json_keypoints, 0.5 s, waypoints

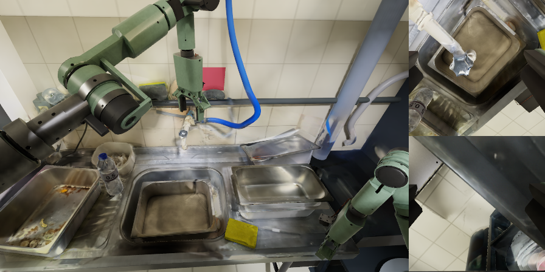R 386 -390 200, 1 5 -100, 71 -71 -2, 75. L 673 37 498, 1 -4 -100, -71 -70 2, 74. Base. Camera 99 0 836, 80 -1 -60, 0 -100 2
{"right": {"points": [384.8, -395.6, 319.6, 352.5, -356.4, 200.9, 419.9, -423.9, 198.6]}, "left": {"points": [672.0, 41.7, 618.3, 639.7, 4.3, 499.3, 706.5, 70.4, 497.5]}, "base": [0.0, 0.0, 0.000]}

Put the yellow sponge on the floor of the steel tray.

{"right": {"points": [385.5, -396.1, 318.7, 351.3, -357.1, 200.5, 419.1, -424.2, 197.3]}, "left": {"points": [654.6, 24.3, 589.9, 635.0, -25.3, 472.3, 674.7, 61.3, 467.8]}}
